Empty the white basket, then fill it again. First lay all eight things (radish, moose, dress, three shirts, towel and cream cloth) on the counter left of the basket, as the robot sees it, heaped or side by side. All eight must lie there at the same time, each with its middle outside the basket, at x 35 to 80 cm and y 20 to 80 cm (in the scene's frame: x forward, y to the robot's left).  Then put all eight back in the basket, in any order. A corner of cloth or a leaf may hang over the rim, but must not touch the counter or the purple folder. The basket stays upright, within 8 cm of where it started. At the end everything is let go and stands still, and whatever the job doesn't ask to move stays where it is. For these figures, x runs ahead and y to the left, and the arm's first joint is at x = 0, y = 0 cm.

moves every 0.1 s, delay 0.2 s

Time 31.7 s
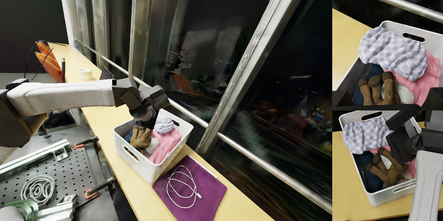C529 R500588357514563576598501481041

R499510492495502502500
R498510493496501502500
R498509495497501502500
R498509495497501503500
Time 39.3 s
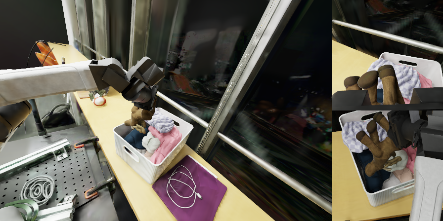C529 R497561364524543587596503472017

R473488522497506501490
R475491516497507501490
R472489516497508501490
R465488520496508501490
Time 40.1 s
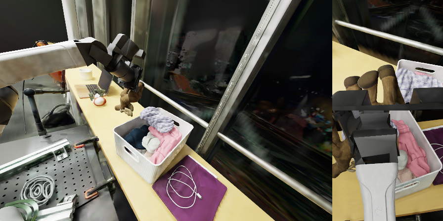C529 R478558385527549583595502468017

R471483512501506499490
R468484516501505499490
R469485518502506500490
R467485521502508499490
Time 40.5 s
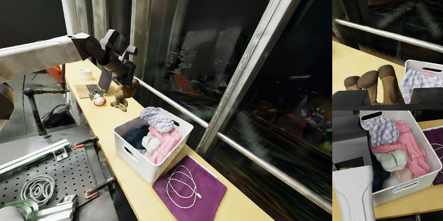C529 R469557393530552580594501465017

R474485515503506499490
R471484519504506499490
R472483520505507498490
R471483524506508497490
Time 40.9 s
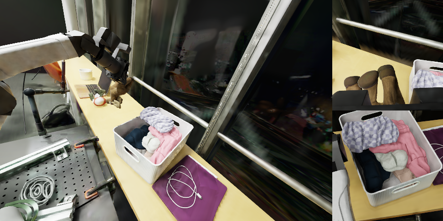C529 R460558400532554578592501462017

R478483519506506497490
R476484523507505498490
R476486525508506498490
R474487530509508497490
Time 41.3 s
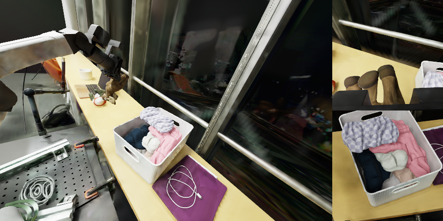C529 R450557407535553577591500458017

R481488525508507497490
R477494528507506498490
R477498529507506498490
R475499532507508498490
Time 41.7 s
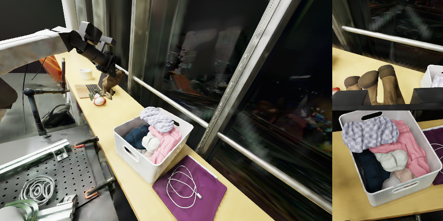C529 R442555414540549578589499455017

R482495524507507498490
R480501524506506499490
R481505523506506500490
R481508525505506500490
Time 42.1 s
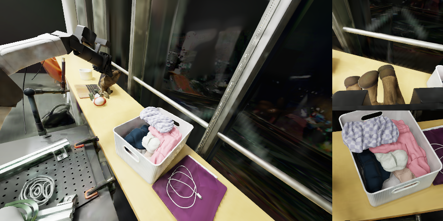C529 R434559422544547576587498452017

R483521524502505501490
R483531522499504503490
R486528517499503504490
R490532513497502505490
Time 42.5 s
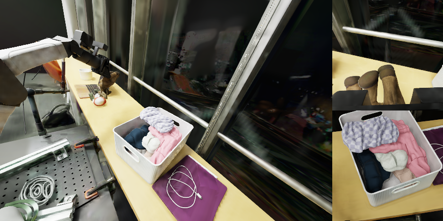C529 R430565429547547575585497448017

R493536511496502505490
R493535509495502505490
R493541508494501506490
R492544507493501506490
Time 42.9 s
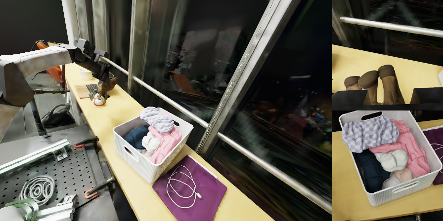C529 R427575432546553571585498447017

R491541505493500506490
R490543505493500507490
R490547504493499507490
R489545503493499506490
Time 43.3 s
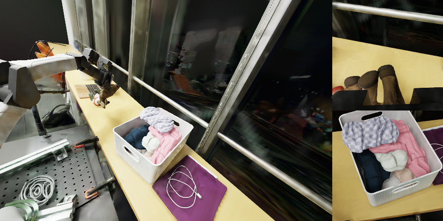C529 R427587434545559567584498446017

R493542510496499504490
R498535520
R505528527505499501490
R507519532509499499490
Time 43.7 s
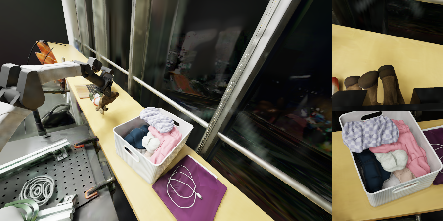C529 R427600435543566562584497446017

R505504526510499499490
R505504525509498498490
R506508523508498498490
R507511522507498497490
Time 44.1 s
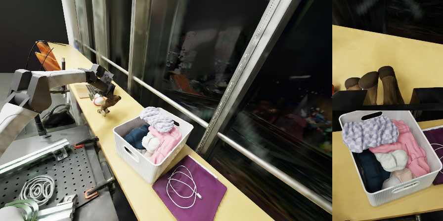C529 R429607441543564564584498445017

R506511516505499498490
R506512514504499498490
R505513512503499498490
R505514511502499498490
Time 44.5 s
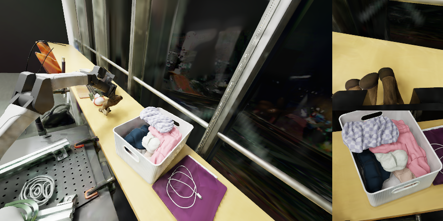C529 R430608446544558568584500446017

R505515510
R505516509501499498490
R505517509
R504516506
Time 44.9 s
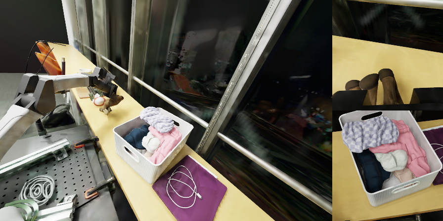C529 R432609449545555570584501446017

R503517504
R502516502
R501515501
R501515501
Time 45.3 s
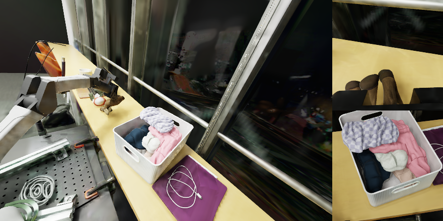C529 R432610450545554571584501446017

R501515501
R500514500
R499513499
R498512498
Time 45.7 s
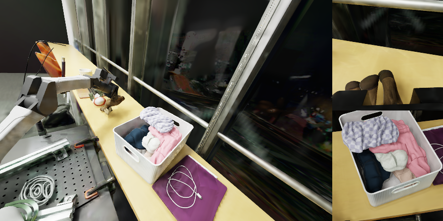C529 R433610451545553572584501446017

R497512497
R497511497
R497511496
R497511496
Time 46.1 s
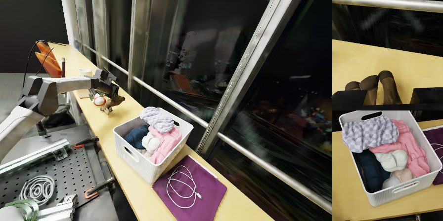C529 R434610452546552572584501446017

R496510496
R497510496
R498510496
R498510496
R498509496
R499509496
R499509496
R499508496
R499508496
R499507496
R499507496
R498506496
R498506496
R498506497
R498505497
